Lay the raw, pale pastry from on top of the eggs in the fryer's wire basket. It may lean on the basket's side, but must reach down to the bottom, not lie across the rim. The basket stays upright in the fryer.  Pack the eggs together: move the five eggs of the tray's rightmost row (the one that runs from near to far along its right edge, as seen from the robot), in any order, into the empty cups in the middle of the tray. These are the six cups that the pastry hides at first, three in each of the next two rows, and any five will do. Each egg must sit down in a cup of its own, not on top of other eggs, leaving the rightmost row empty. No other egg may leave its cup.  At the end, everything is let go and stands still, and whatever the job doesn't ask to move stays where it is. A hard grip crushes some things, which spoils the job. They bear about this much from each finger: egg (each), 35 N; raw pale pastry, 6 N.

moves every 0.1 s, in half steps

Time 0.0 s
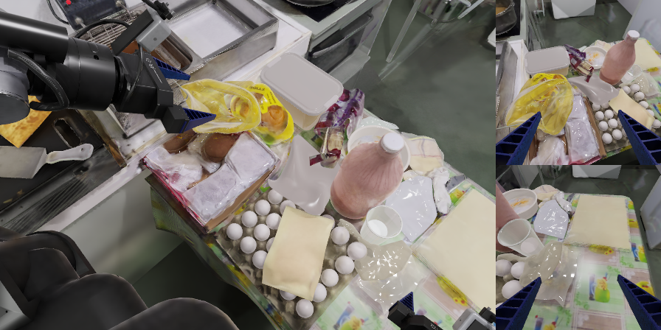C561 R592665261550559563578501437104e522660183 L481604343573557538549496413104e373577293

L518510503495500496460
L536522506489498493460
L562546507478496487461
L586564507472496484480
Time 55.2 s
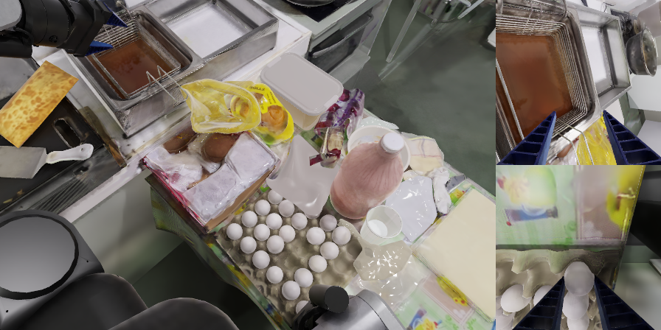C561 R533698263500599512426508433039e567629195 L424623406534566567570435529064e384558298

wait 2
R499482498
R499462498
R500438500
R502426503
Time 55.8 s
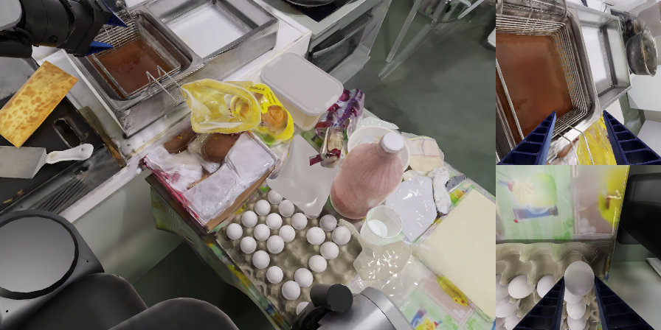C561 R532689262499599510426506433039e569626197 L424623406534566567570435529064e384558298

R499436529
R493454551e505460560
R485476569e495464573
R486492578
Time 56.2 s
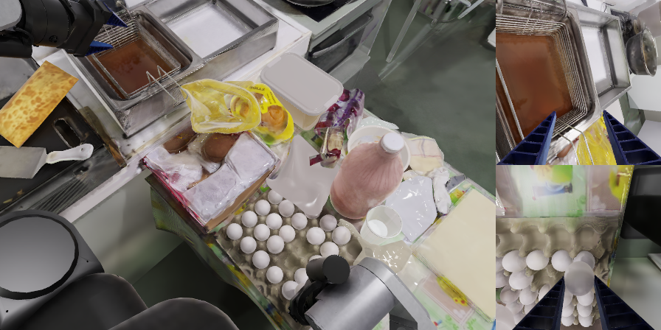C561 R530682273499599511426507433039e569620208 L424623406534566567570435529064e384558298

R482498579
R484498579
R488510570
R489524560e473492549
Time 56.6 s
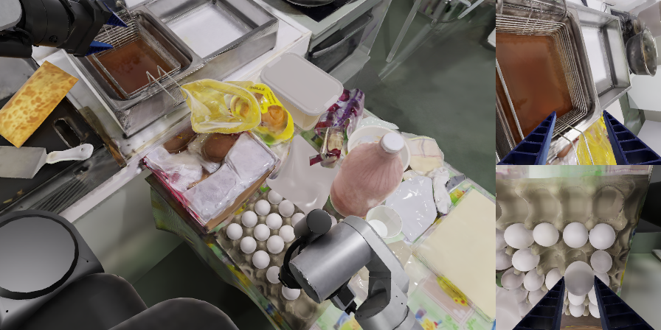C561 R527684288499599511426507433039e563620220 L424623406534566567570435529064e384558298

R493542532e482504525
R502554511
R502550499
R500538500
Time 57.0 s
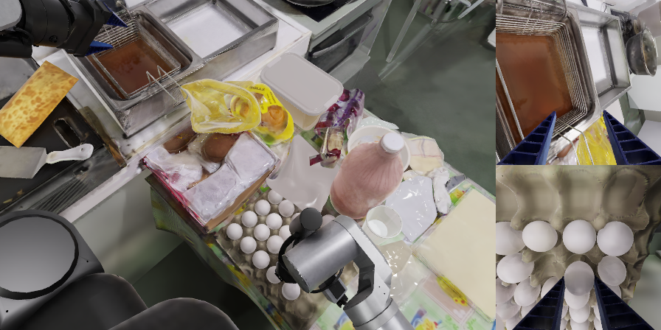C561 R526693290500599511426507433039e560622222 L424623406534566567570435529064e384558298

R499528503
R500524500
R499510503
hold
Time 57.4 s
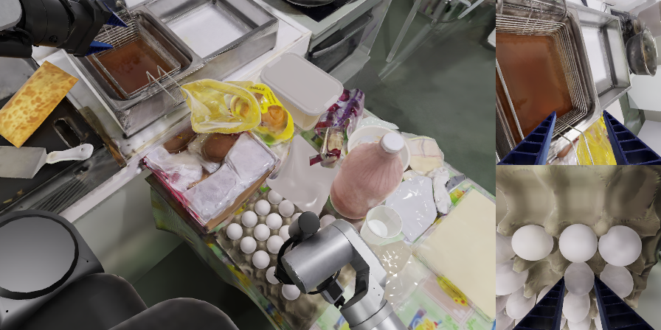C561 R526697290500599511426507433039e559624221 L424623406534566567570435529064e384558298

hold
hold
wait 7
R500500500500500500514
R500500500500500500509
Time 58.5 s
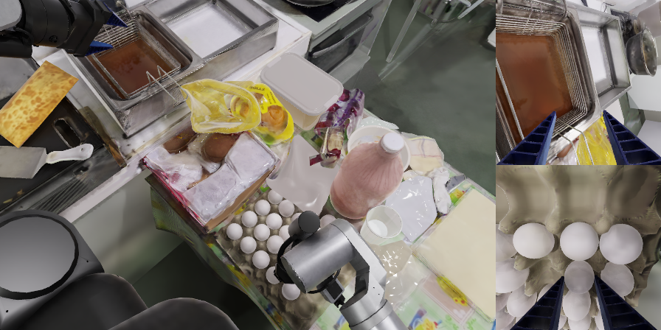C561 R526697291500599511426507433046e559624222 L424623406534566567570435529064e384558298

R501494497500500500505
R501490497
R501474497
R501462497
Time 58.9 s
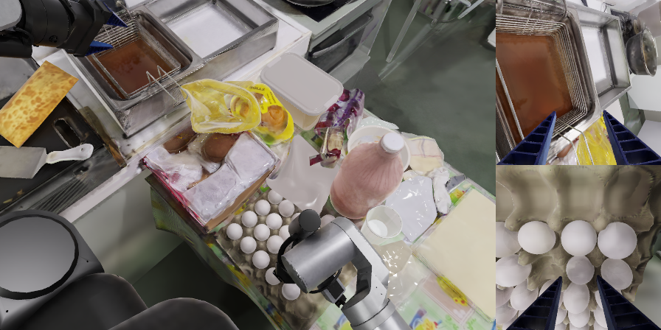C561 R526693290500599511426507433048e560622222 L424623406534566567570435529064e384558298

R504442495
R507430491
R531430482
R553438471
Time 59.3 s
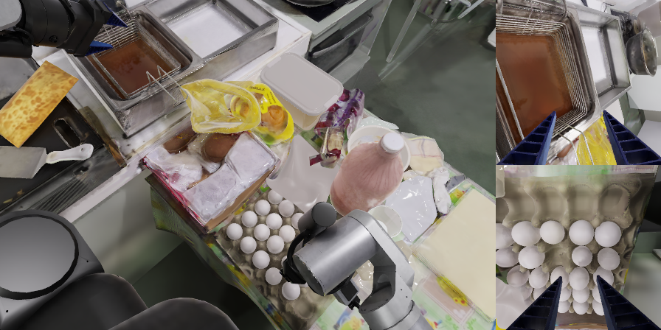C561 R530680287499599511426507433048e565616219 L424623406534566567570435529064e384558298

R574450460
R583458455
R583464453
R580466455
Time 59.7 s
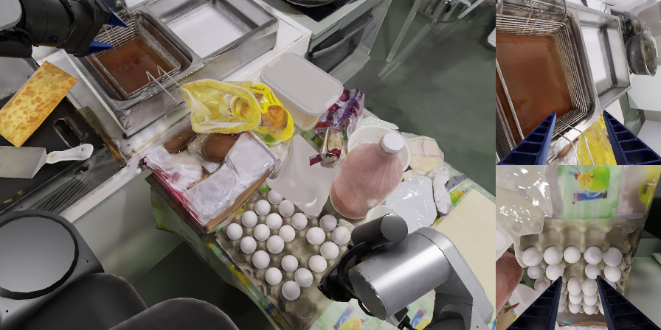C561 R547671279500599512427508432048e572610208 L424623406534566567570435529064e384558298

R559474467
R541482475e517468469
R518494487e510476485
R509498495
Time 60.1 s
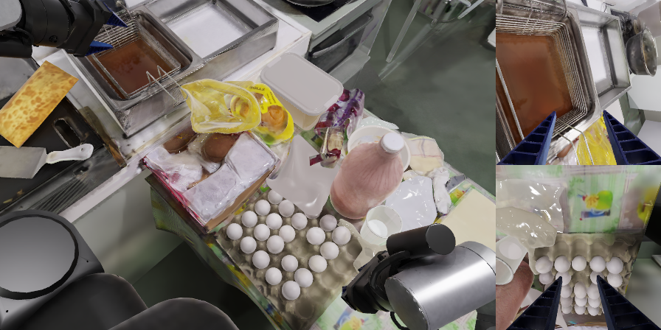C561 R554668275500599512426508433048e575605202 L424623406534566567570435529064e384558298

R500502496
hold
hold
hold
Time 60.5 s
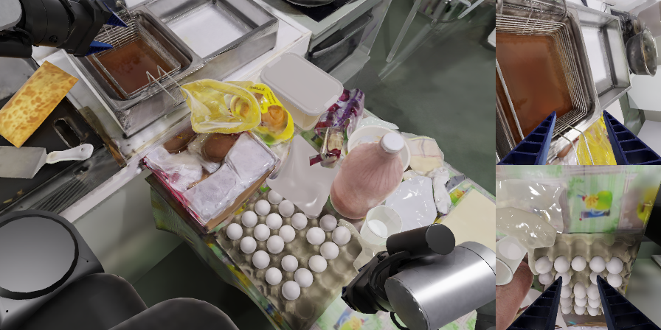C561 R554668275500599512426508433048e575605202 L424623406534566567570435529064e384558298

hold
hold
hold
hold
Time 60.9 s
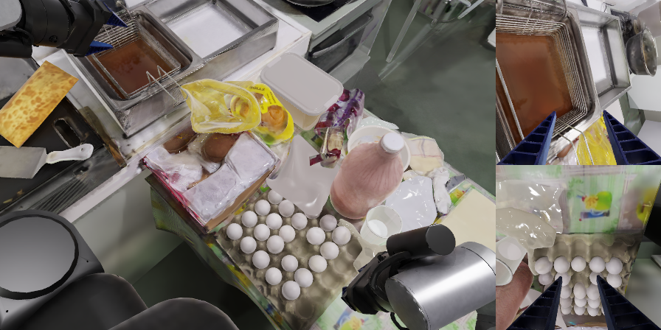C561 R554668275500599511426508433048e575605202 L424623406534566567570435529064e384558298

hold
hold
hold
hold
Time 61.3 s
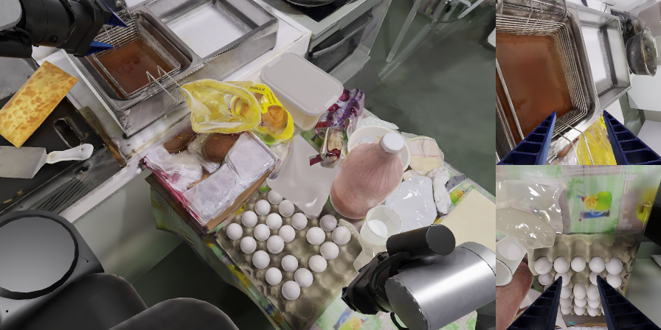C561 R554668275500599511426507433048e576605202 L424623406534566567570435529064e384558298

done
